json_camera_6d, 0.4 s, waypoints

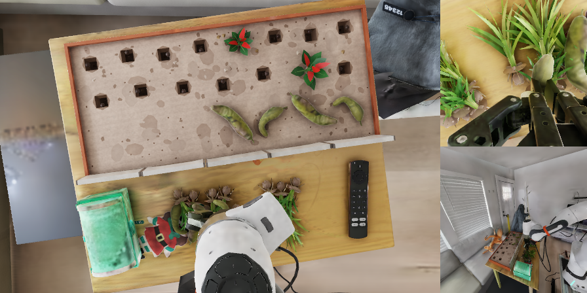R 9 127 726, -2 -4 100, -98 -18 -3, 11. Camera 777, 5 6 -100
{"arm": {"position": [0.009, 0.127, 0.726], "rotation": [-0.180, 0.983, 0.031, -0.983, -0.179, -0.026], "gripper": 0.011}}

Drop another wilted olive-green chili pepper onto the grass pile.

{"arm": {"position": [0.007, 0.130, 0.734], "rotation": [-0.177, 0.983, 0.057, -0.983, -0.174, -0.051], "gripper": 0.000}}
